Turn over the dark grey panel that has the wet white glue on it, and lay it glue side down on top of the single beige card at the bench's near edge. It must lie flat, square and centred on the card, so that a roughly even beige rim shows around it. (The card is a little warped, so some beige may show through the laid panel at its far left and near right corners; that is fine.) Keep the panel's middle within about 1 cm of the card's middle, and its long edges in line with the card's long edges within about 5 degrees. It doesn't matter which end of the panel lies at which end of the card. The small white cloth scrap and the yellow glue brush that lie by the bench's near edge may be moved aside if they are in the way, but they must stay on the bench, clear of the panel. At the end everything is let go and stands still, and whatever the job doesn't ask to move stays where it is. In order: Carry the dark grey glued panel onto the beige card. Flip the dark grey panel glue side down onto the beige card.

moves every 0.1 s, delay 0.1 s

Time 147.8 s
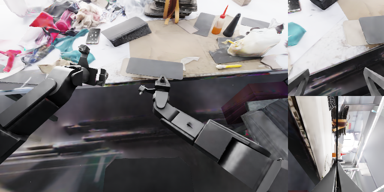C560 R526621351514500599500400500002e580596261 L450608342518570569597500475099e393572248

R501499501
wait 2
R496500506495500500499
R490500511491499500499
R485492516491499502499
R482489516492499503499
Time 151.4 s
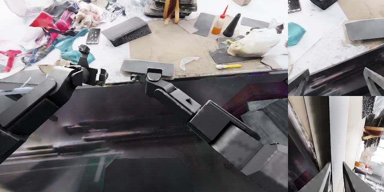C560 R516626357511552585506415552021e574592270 L450608342518570569597500475099e393572248

R499499470
R498496463
R495485456
R493475452
R493464459
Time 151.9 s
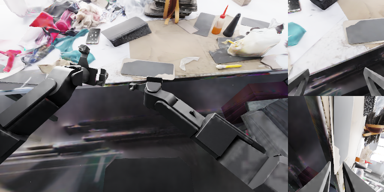C560 R515621340513552584504415552021e577596263 L450608342518570569597500475099e393572248

R493460467
R497473482
R500490491e500503490
R504503494e500503491
R504504494
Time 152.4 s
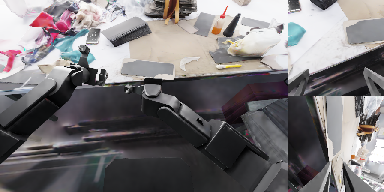C560 R514611332512551585504414551021e579598259 L450608342518570569597500475099e393572248

R501501496
R501501496
R501501496
R501500497
hold
hold
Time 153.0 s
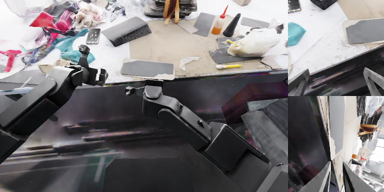C560 R514611331511551585504414551021e579598257 L450608342518570569597500475099e393572248

hold
hold
hold
hold
hold
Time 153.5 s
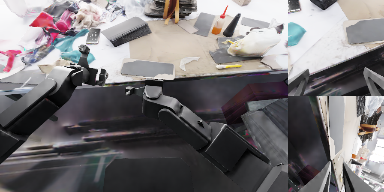C560 R514611331511551585504414551021e579598257 L450608342518570569597500475099e393572248

hold
hold
hold
hold
hold
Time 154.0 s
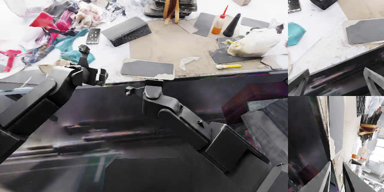C560 R514611331511551585504414551021e579598257 L450608342518570569597500475099e393572248

hold
hold
hold
hold
hold
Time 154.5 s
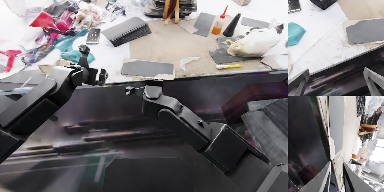C560 R514611331511551585504414551021e579598257 L450608342518570569597500475099e393572248

done
